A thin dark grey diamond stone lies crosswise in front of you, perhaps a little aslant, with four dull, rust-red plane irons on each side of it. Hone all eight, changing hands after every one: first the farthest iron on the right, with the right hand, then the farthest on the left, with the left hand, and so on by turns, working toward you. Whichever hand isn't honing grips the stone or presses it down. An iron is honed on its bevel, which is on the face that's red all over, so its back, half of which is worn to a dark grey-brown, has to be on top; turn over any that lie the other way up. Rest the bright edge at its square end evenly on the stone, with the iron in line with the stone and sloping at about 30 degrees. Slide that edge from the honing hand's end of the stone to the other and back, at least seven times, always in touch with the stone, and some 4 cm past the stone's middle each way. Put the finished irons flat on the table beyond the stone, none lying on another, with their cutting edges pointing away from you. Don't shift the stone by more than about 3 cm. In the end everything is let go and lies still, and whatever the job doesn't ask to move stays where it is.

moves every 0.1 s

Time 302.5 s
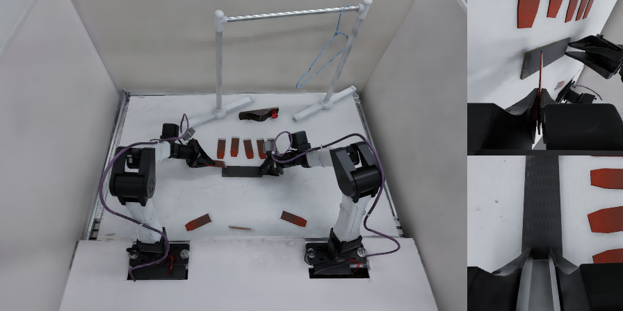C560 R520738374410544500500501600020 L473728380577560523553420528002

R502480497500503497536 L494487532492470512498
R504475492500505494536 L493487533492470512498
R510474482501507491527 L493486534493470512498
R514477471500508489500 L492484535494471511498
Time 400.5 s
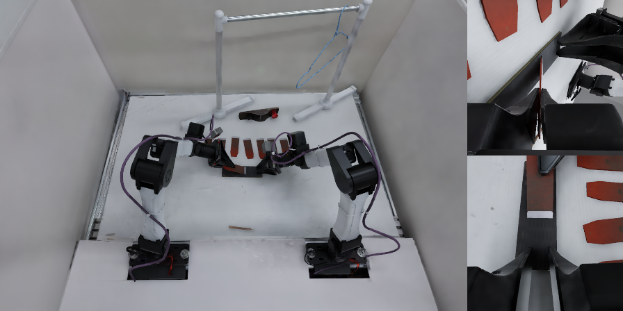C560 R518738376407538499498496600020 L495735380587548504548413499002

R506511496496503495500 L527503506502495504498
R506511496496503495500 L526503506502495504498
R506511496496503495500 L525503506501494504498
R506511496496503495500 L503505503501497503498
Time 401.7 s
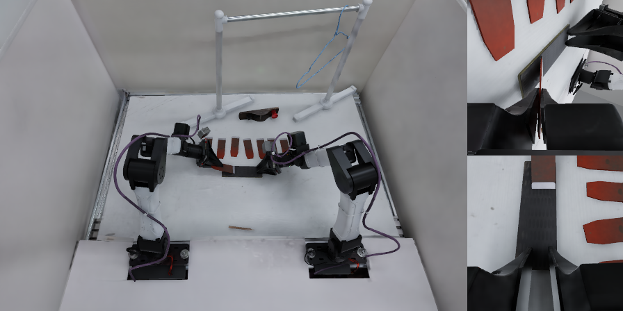C560 R518738376407538499498496600020 L482735381589546505546411500002

R506497497496503495500 L477500494499495504498
R506484496496503495500 L490496495496491506498
R506484496496503495500 L493490500494484509498
R504485497497502497500 L491484506492478512498
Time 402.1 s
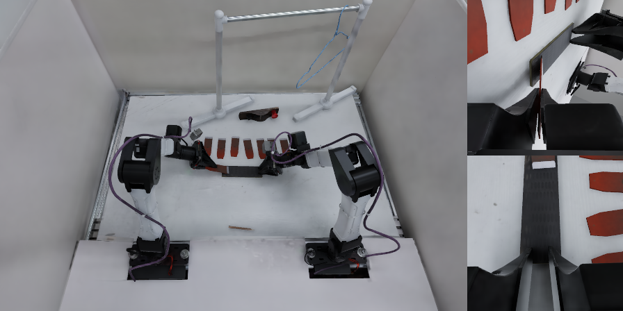C560 R520738374410543500500500600020 L475734379587549510548413508002

R501486500 L488480515492474513498
R499486502 L487478522492472513498
R498485503 L485480524492471512498
R497485503 L482484524491470512498
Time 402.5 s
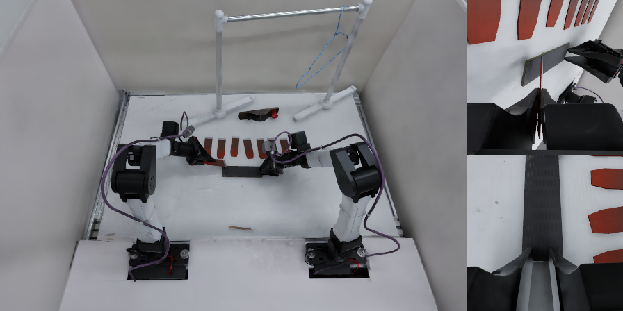C560 R520738374410544500501501600020 L473729384577559524553420526002

R498481503501499502536 L480487524490470512498
R498477503502499503536 L478487524490469512498
R500471503504499503527 L478487525491469512498
R503466502506499504500 L477484528492468513498
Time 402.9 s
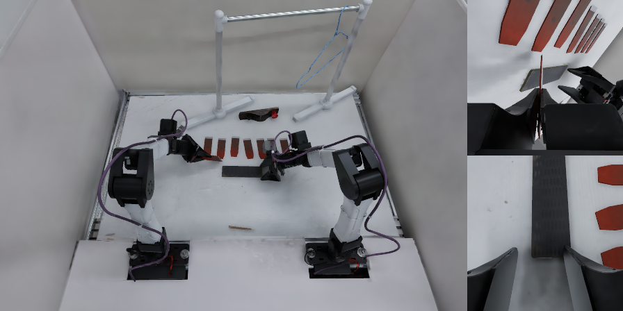C560 R521735371411545498501506600055 L468729387563570532552430549002

R507464500506499504500 L477480532493468513498
R510466498506499504500 L477478534494468513498
R512471493505499504500 L477479533495469513498
R513475489504498504500 L476481530494469513498
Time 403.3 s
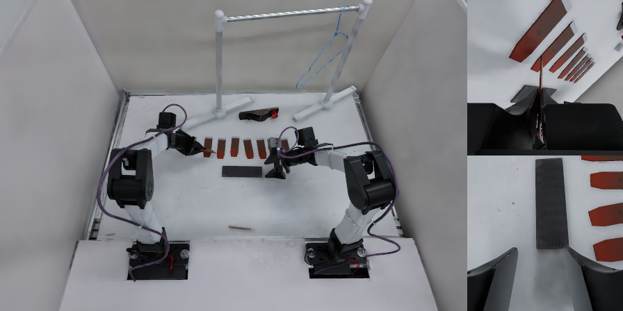C560 R525728370411546501503503600055 L462727395546580540545441567002

R514478485504497504500 L476482528494469513498
R515480484503497505500 L477484528494469513498
R514482482503496505500 L477489527493469513498
R513483482503496506500 L478494524492470512498
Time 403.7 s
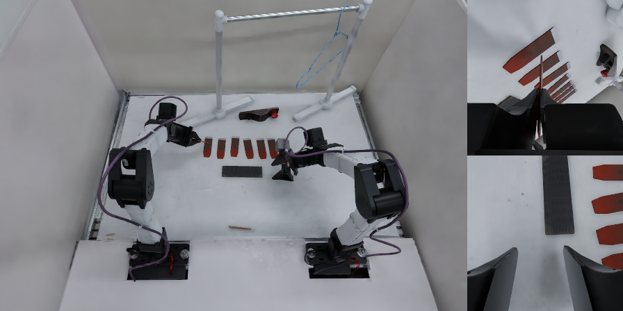C560 R531724366412547502504503600055 L457722402527586543532449580002

R507485486503496506500 L482500518493476510498
R505486488503496507500 L483504514493478510498
R503487490503496507500 L486503512495481509498
R503487491503497507500 L487501513496482509498
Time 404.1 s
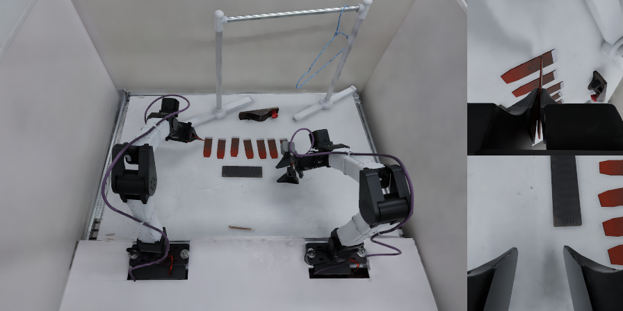C560 R535722362412548501503503600055 L453723405515591539520458589002

R502487492503497507500 L488499513498484508498
R500487494503497507500 L489498511499486508498
R500487494503497507500 L491500510499486508498
R500488495503497507500 L492501510498485509498
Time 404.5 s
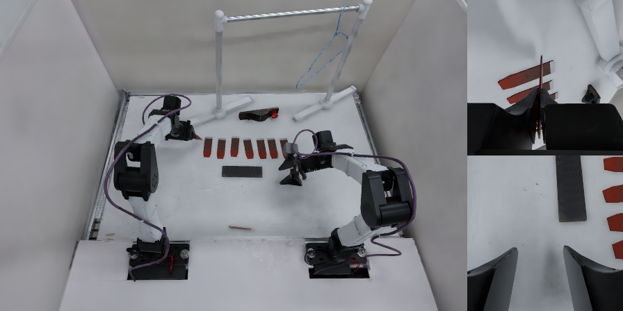C560 R537721360412548500502504600055 L451724407507593537512463592002

R501487495504498507500 L493502510498485509498
R498488497504498507500 L493501508499488508498
R496489499504498507500 L493498506501491507498
R494490500504498507500 L493496505502493506498
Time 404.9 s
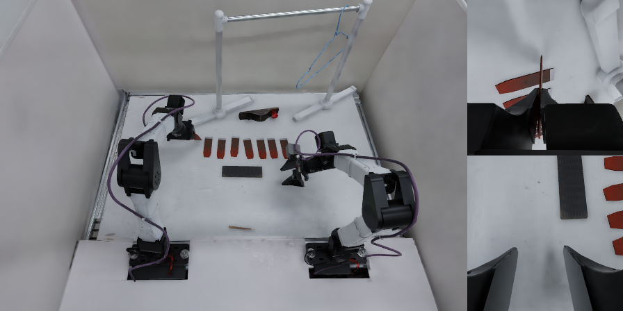C560 R538721359412548501502503600055 L451726407502594534507466594002

R494491501503498507500 L494494506503494505498
R494491502504498507500 L495494506503495505498
R494490502504498507500 L495494506503496505498
R495491502503498507500 L496494505503497505498
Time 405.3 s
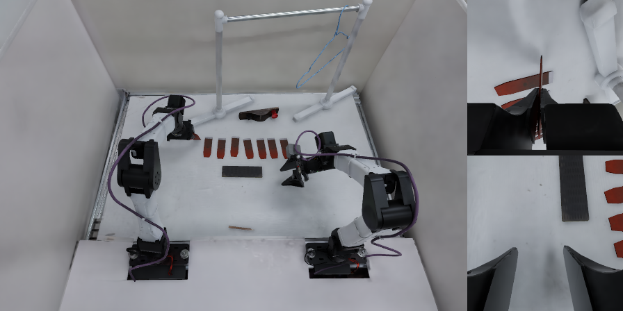C560 R538720358411546500501503600055 L450726408499594534505466594002

R496493502503498505500 L497494505502498503498
R498495503503499503500 L498495503502499502498
R498497503 L498496502
R499499503
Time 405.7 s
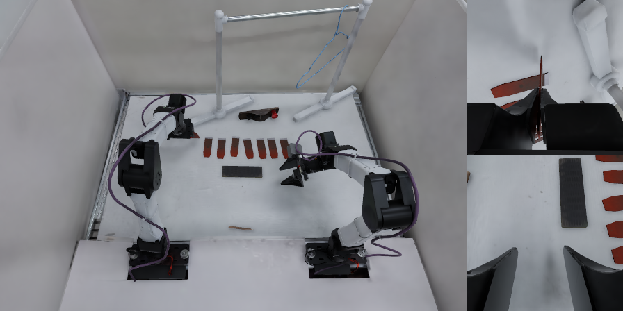C560 R537718359409542500500501600055 L450725409496593535504465593002

R500500502
hold
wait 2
L501505500
L501510500
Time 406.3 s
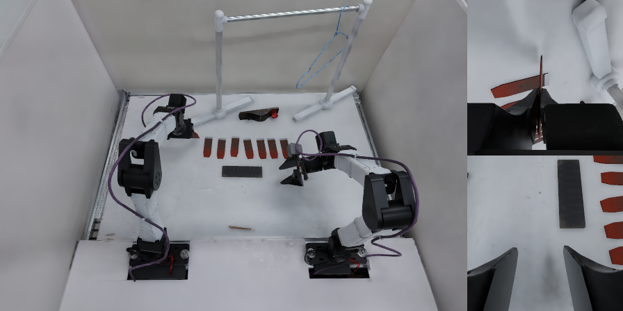C560 R537718359409542500500500600055 L450725409496593536504464593002

L501512500
L500515498
L500515496498500500540
L500514496498500500540
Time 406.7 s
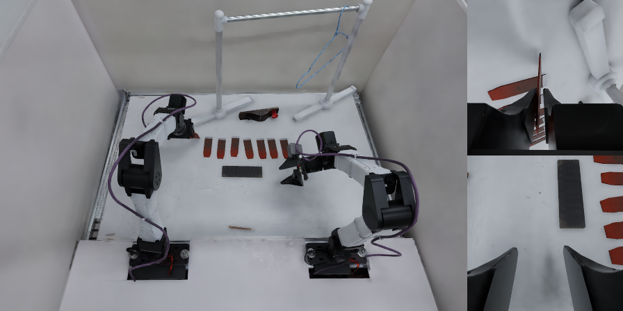C560 R537718359409542500500500600055 L450726410496593537504463593023

L500512496498500500536
L500512496498500500505
L500513495
L500513495
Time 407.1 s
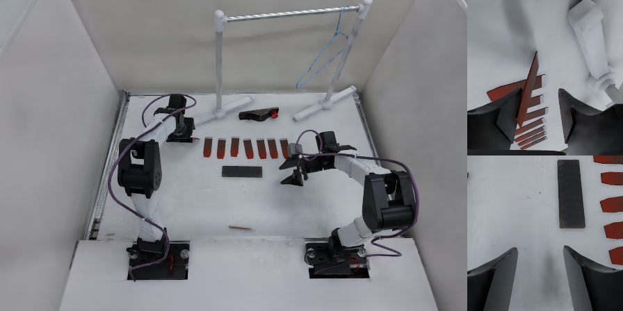C560 R537718359409542500500500600055 L450726410496593538504463593042

L500512495
L500509497
L500506498
L500505499
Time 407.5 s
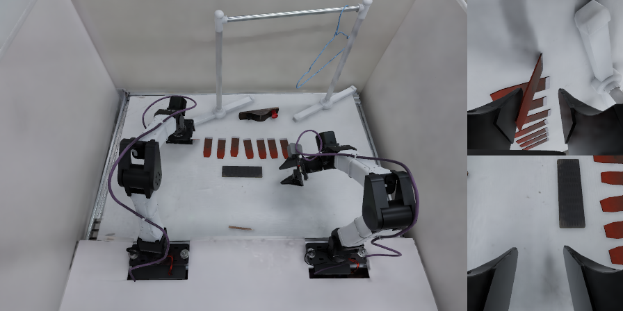C560 R537718359409542500500500600055 L450728409496593537504463593042

L501506494
L500507490
L500508479
L500505472
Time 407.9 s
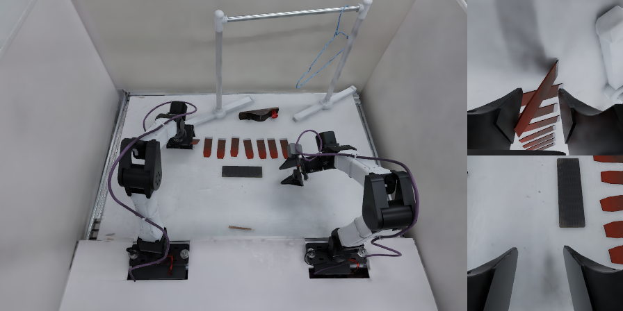C560 R537718359409542500500500600055 L449734404495595532504469595042

L501497468503500499500
L501487470506500499500
L502479477509500499500
L502480479509500499500
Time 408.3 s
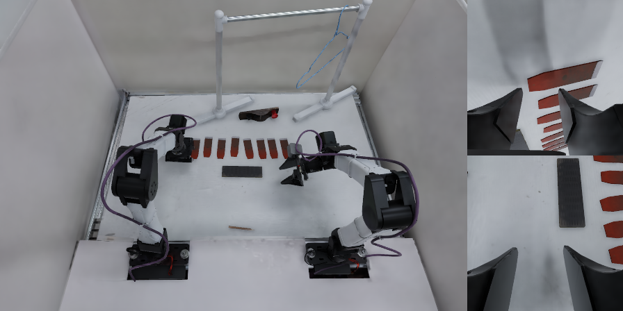C560 R537718359409542500500500600055 L449737391496595531505470595043

L499472487507500499500
L495463493505500499500
L482448495505499500500
L471439488503499500500
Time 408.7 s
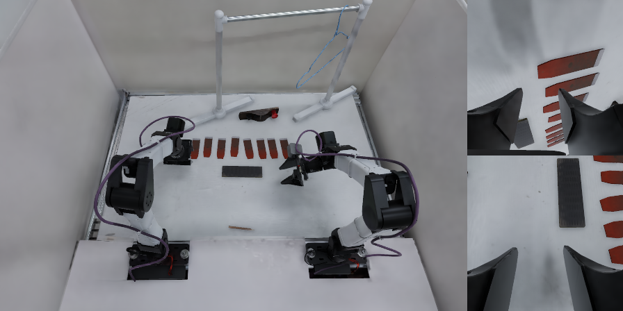C560 R537718359409542500500500600055 L448731387496594533504467594043

L458434482
L451434478503501500500
L463452478501504500500
L479468481499505499500
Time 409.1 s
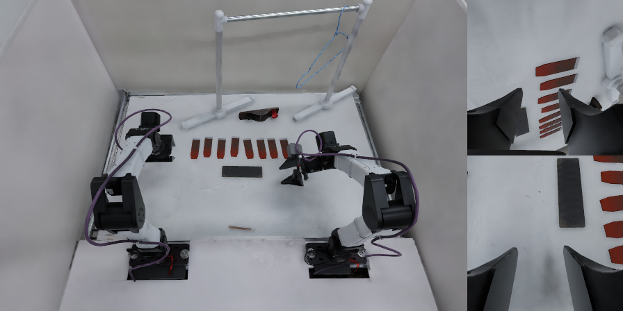C560 R537718359409542500500500600055 L433716383493593536499464593043

L492479487499506499500
L497482491500506499500
L496479495502505499500
L493477496503504499500
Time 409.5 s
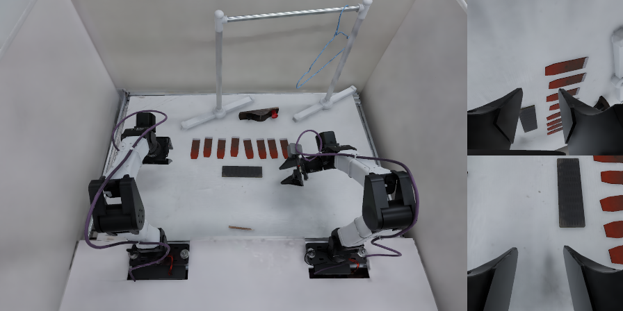C560 R537718359409542500500500600055 L431716380495594532502468595043

L493476497504503499500
L496476499504503499500
L498477501504502499500
L500478502504502499500
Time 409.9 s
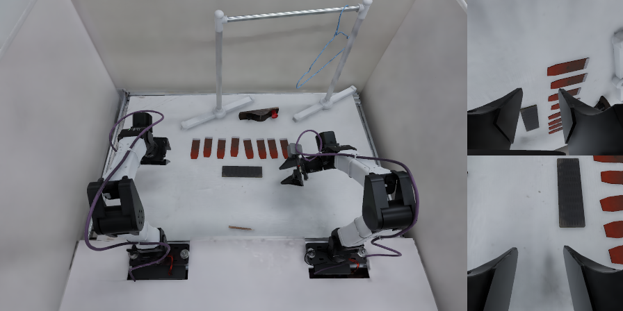C560 R537718359409542500500500600055 L430715379495595532503468595043

L500479502504502500500
L499480502504502500500
L499480503505502500500
L499481503505502500500
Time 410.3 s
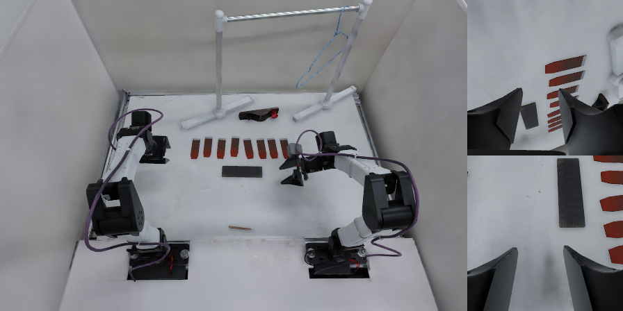C560 R537718359409542500500500600055 L430712379496594534504466594043

L500487501503501499500
L500495499
hold
L500504499
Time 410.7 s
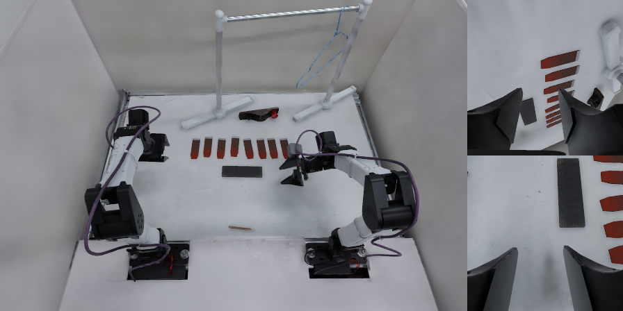C560 R537718359409542500500500600055 L430709379497593536504464593043

L500504500
L500503500
L500503500
L500503500
L500503500
L500503500
L500503500
L500503500
L500503500
L500503500
L500503500
L500502500
hold
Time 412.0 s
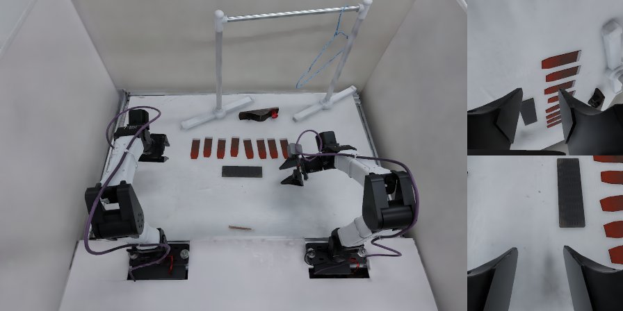C560 R537718359409542500500500600055 L430710379497593536504464593043

hold
hold
hold
hold
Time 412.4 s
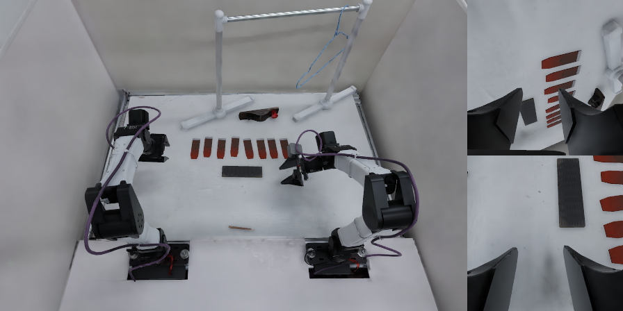C560 R537718359409542500500500600055 L430710379497593536504464593043

hold
hold
hold
hold
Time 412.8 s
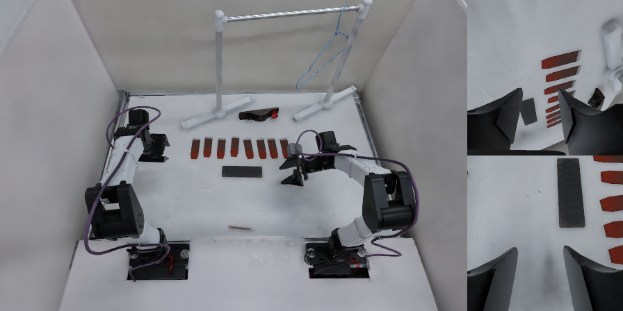C560 R537718359409542500500500600055 L430710379497593536504464593043

done
